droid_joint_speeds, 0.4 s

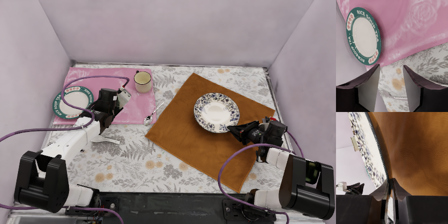R joints -16 83 24 22 -40 60, 327 -261 73, 77 45 -46, -35 -30 -89, 4. L joints -13 82 52 -18 -23 35, 363 311 119, 69 25 -68, -37 -69 -62, 39. Camera -96 28 878, 52 -1 -85, 2 -100 2

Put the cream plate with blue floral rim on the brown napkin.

[0.00, -0.01, 0.02, 0.02, 0.01, -0.01, 1.00, 0.14, 0.46, -0.45, 1.15, -0.50, 0.75, 0.70]
